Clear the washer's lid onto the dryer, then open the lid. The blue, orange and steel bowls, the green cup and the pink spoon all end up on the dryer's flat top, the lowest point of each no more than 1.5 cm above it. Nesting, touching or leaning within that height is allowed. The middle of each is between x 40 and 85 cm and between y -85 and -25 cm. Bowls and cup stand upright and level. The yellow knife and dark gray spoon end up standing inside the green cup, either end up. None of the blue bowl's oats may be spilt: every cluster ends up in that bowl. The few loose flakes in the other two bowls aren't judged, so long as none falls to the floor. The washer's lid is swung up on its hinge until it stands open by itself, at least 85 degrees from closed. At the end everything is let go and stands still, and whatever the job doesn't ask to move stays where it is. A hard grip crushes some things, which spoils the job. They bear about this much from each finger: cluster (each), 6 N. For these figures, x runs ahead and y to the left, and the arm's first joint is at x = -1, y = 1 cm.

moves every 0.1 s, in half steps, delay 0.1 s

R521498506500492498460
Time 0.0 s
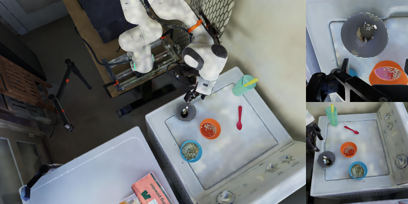C573 R555747331489595471589523540088e484655437

R541498510502482496460
R580496521503466492460
R611494530505452488460
R642492537507440485468
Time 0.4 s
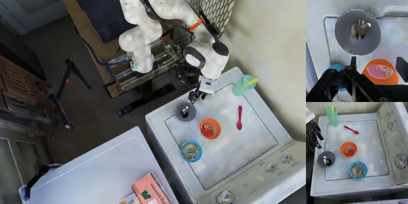C573 R560746333493595470585522548062e484655436

R660488540509432483478
R670488539513428483487
R674488537513426483500
R674490533515426485500
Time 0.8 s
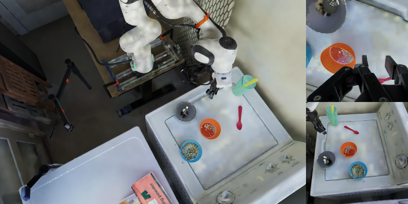C573 R582745341510596473565514574035e486655432

R676490532517426486500
R673490531517426486500
R673490529517428488500
R651492523515436491500
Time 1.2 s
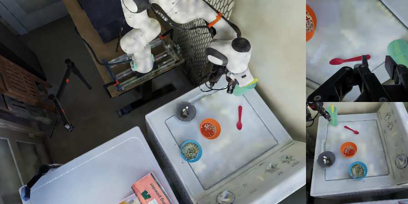C573 R606744348524596486534505594034e493655422

R630492520516446495500
R596492515514460497500
R571490512512470497500
R545490508508482499500
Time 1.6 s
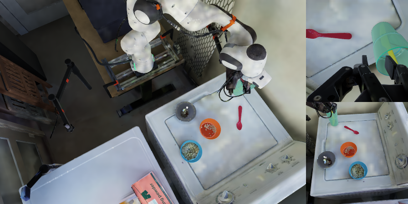C573 R623744351529596497510500600034e503658412

R527490508506488499500
R517490509506492499500
R511490507506494499500
R509490507506496499500
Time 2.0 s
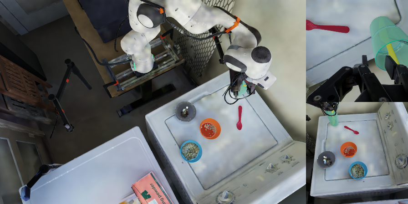C573 R627744351529596500505499600034e506659410

R507490507504496500500
R507492505
R504496504
hold
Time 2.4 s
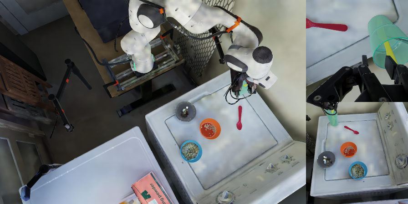C573 R628742352529596502504497600034e506659409

hold
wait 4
R510522503494502501500
R521546506488504501500
R528570503488504501500
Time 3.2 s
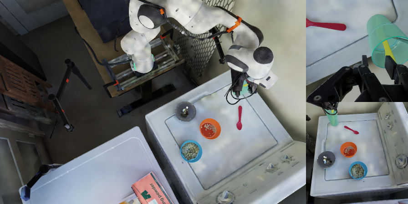C573 R628743352529596502503497600034e507660409

R530588497488506499500
R525582492492506499500
R519568488492506499500
R511538487492506499466
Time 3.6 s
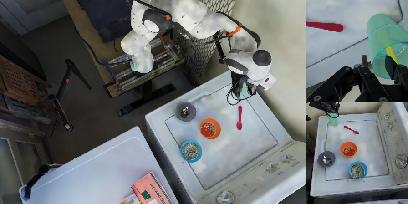C573 R632755354529596501502498600034e511662406

R505516490492506499466
R503502492492506499469
R501496494492506497479
R501496494492506497489
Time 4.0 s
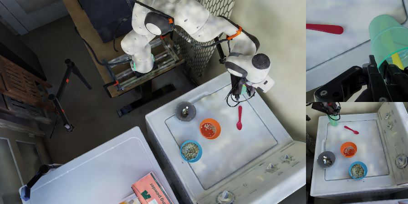C573 R633758353528596501502498600009e513663404

R501496494492506499495
R498472496494504499500
R496448500
R494428501
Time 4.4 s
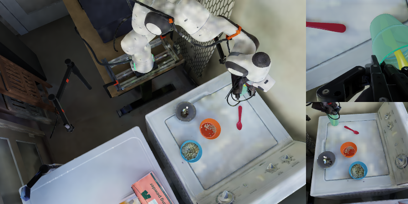C573 R634757352529596498504501600005e512663405

R492416501
R488438501
R488462503
R488484503
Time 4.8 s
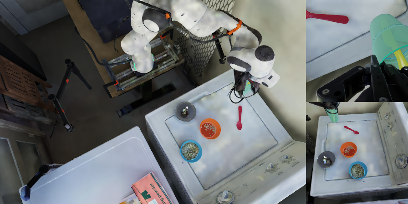C573 R635747352531595496504503600005e510661407

R488494503
R490496501
R490496501
R492494501
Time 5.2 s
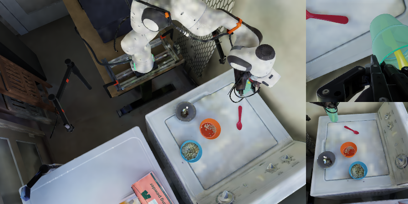C573 R634747352530595496504503600005e510661407

R496494498
R498496500
hold
hold
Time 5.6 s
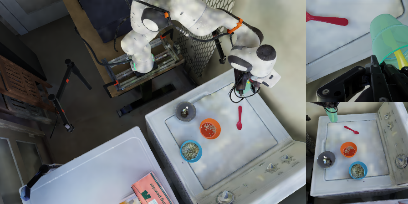C573 R633746352529596497504502600005e509661407

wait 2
R481482492
R464462483500502500496
R425442467500506500496
R393428453500510498496
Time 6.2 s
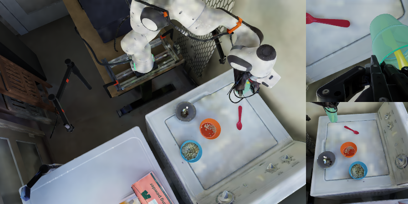C573 R631744350528596496506502600005e508660408

R364442442502518498496
R344462438502522496496
R334486437502528496496
R332500439502530496496
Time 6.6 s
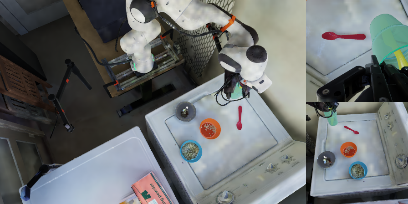C573 R613734339528596493518502598005e499657414

R332508439502530496496
R336508440499530494496
R338506438499532494496
R342504436499532492496
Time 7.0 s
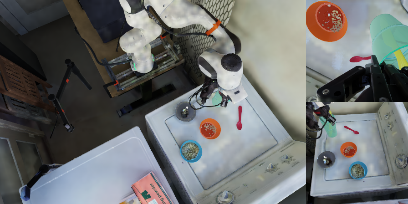C573 R588734327525596489536501593005e490655421

R346504436499532492496
R347504433497532492496
R349504431497532492496
R351504429497532492496
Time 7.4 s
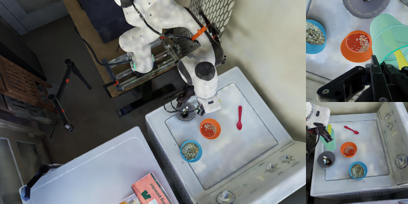C573 R563734316523596485553500585005e484654426

R351504427495532492496
R351506425495532492496
R351506423493532495496
R350506421494532497496
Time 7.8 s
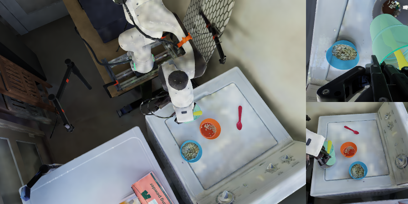C573 R539734305522596482568498573005e482654427

R350506417492532497496
R350508413492532499496
R349508409494532499496
R349508405494532501496
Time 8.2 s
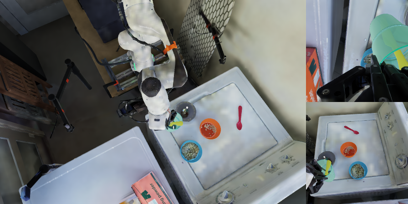C573 R515734295520595477581497559005e480655426

R347508401494534501496
R344508400494534503496
R342508400494534503496
R343508402496536502496
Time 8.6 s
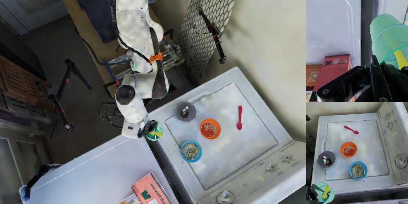C573 R491734284516595474590497543005e480655420

R341508404496536500496
R341508406496536500496
R341508408496538498496
R341508410496538498496
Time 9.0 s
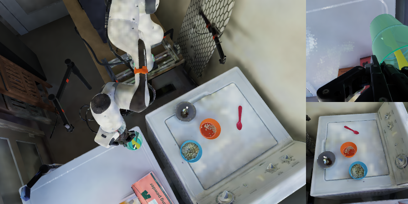C573 R465735274510595471597498526005e479656410

R339508412496538498496
R337508412498538498496
R338508414498536498496
R336508414498536498496
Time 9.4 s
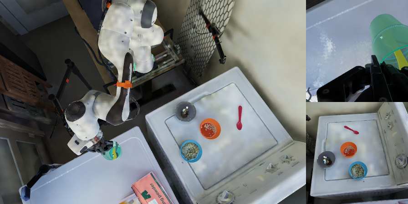C573 R440735265504595468600498506005e477659399

R336508414498536498496
R334508415498536498496
R340516416500536498496
R346526417500534500496
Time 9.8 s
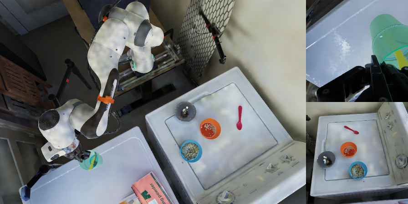C573 R416735257499594467599496487005e472666385

R371554423498528500496
R395578431498522500496
R431602444498514500496
R456610454498508502496
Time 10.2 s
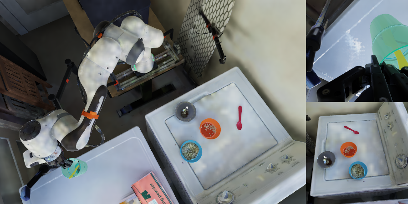C573 R397743250495595468596496473005e466677373

R475588462496506502496
R485564467494504503496
R489538471492502503496
R490522475490502503496
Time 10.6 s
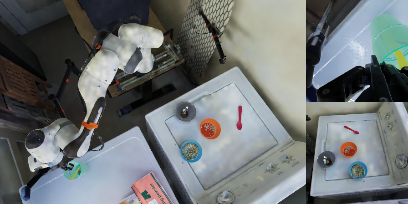C573 R394757248495595471595496470005e463683367

R488512479490502503496
R488508483492500503496
R491508485492500503496
R491508485492500503496
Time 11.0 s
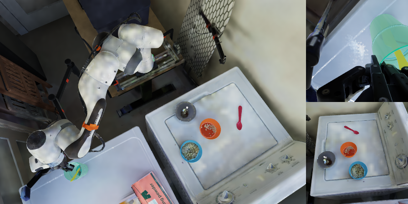C573 R394759247494595470595496470005e463684366

R493506485492500503530
R493506485492500503530
R493508489494500503527
R495508494496498500518
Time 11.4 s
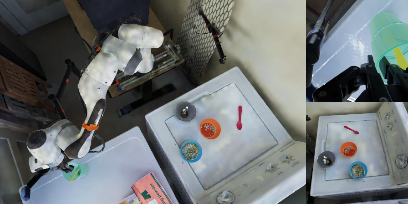C573 R393758246494594468595496469021e463684366

R498506498498498500509
hold
hold
hold
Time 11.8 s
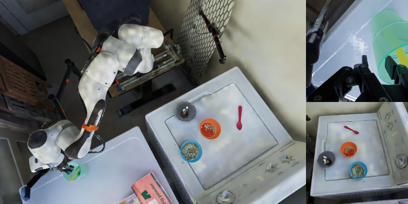C573 R392760245493594467595496469035e463684366

hold
R503474510
R504448520
R515406535
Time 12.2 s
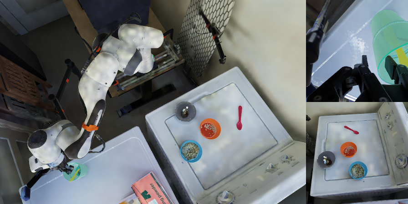C573 R392759245493594466595496470035e463684366

R529374554504498500500
R558374569508496499500
R583388577512494501500
R621430575516492503500
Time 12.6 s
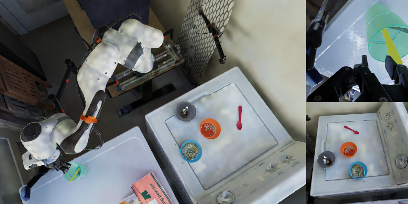C573 R396742247494593463596496473035e465677372

R649466573518490502500
R671498569520490504500
R679514568520488504500
R680520564519488506500
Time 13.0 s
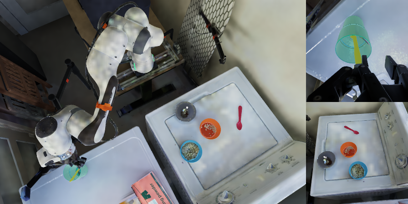C573 R417735253495595468598498481035e473668381

R676518562515488507500
R670516559513488509500
R668514557511488509500
R664512556511488511500
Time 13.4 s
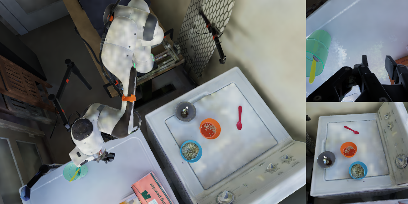C573 R446739258496597475600501491035e479663390

R662512556511488511500
R658512556509488511500
R656512558509488513500
R652512563509488513500
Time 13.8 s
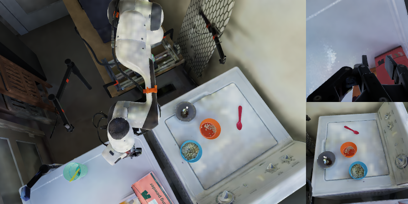C573 R474741263496598479600505502035e484660396

R651512567511488515500
R647512571511488515500
R643510575511488515500
R638510580512488517500
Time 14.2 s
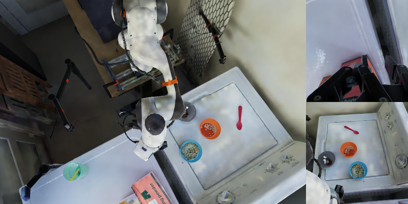C573 R502744270495598482599508514035e488659399

R636508582510490517500
R634508582510490517500
R632506583508490519500
R630506579508488519500
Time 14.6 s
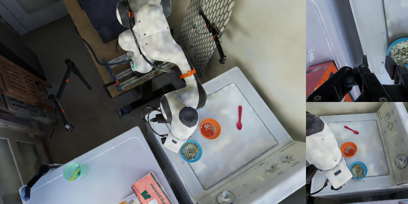C573 R528747280492599486596511525035e492659401

R631508575506488520500
R633510568506488520500
R634512560506488522500
R637516552506490522500
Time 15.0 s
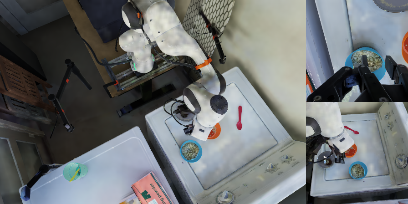C573 R553749294489599488592514537035e497659401

R639522546504492522500
R636540540502494520500
R634556534500496520500
R615568524499500516500
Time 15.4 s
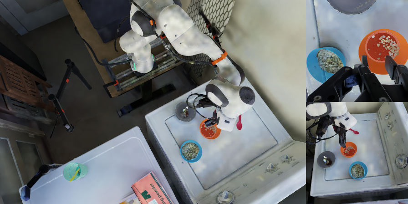C573 R577754305486598489587518546035e505663397

R598574515499504514500
R564558500497508512500
R539540490495508512500
R516518482493508511500
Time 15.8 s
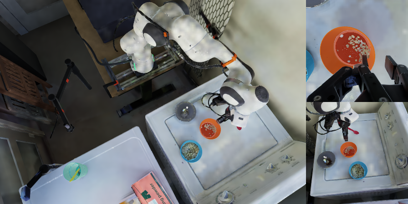C573 R593765311483598491585519549035e514668392

R502500482493508509500
R494492482493508509500
R492488483493508509500
R491490485493508509500
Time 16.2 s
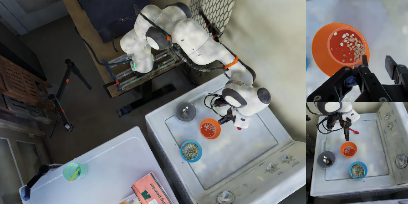C573 R595768310483598491585519549035e517670390

R489492487493508509500
R491496491497508508500
R493498495499506506500
R498500496
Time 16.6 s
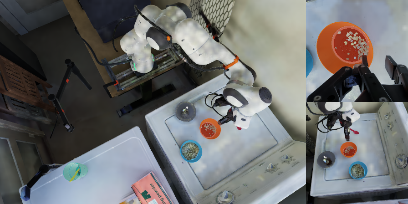C573 R594767309480597489586523546035e517671390

hold
hold
hold
hold
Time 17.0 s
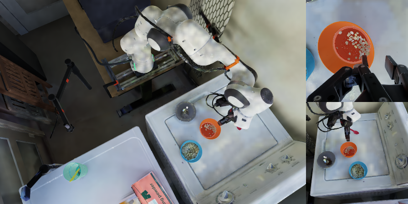C573 R594767308479597489586524545035e518672389

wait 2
R496518500
R492540499
R490556497
R488566495
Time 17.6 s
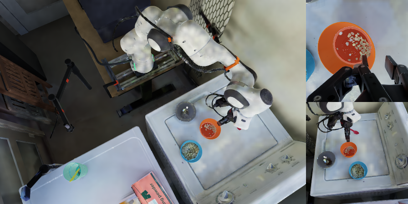C573 R593769308478597490586524545035e518672389

R491560493
R493550493
R497530494495498494466
R500516496495498494466
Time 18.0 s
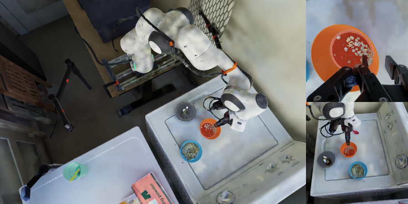C573 R592777308476597491586525545033e519674387

R502506498495498494469
R502504498497500494479
R502502500497500494488
hold
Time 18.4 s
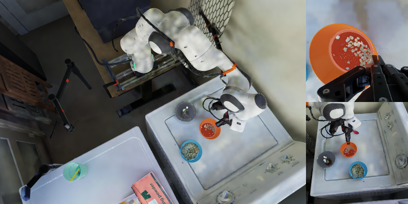C573 R592778307476597490586525545003e520674387

R502478500
R498452502
R496432504
R497418506
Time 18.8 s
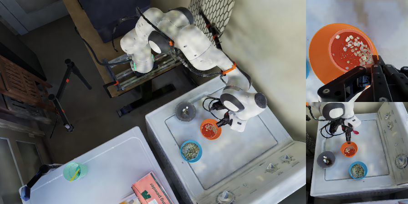C573 R593775306478597489586524545003e519673387

R493436511
R493458513
R495478512506498503498
R495490512508498503498
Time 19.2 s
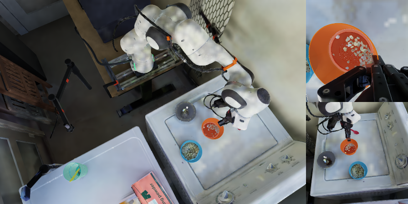C573 R593767306480597486587524544003e517671390

R495492512508498503498
R497492512508498503498
R499492508506498501498
R502494504
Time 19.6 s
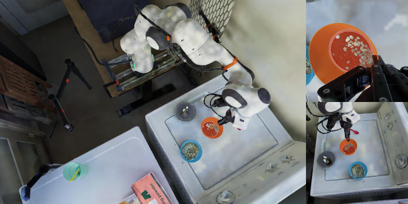C573 R592767307478597487586525544003e517671390

R502498502
hold
hold
hold
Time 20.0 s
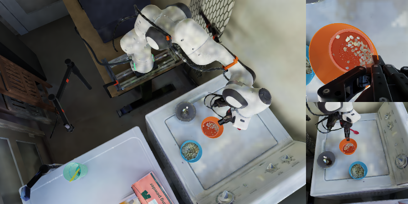C573 R592766307478597489586524545003e517671390

hold
hold
hold
hold
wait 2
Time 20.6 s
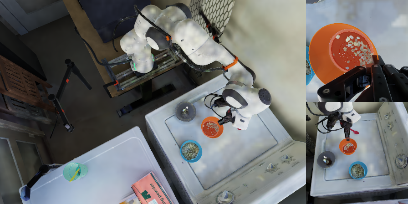C573 R592766308479597489586524545003e516671390

hold
R483480491
R466462483
R423444471
R386430462500498500498
R352442461500494500498
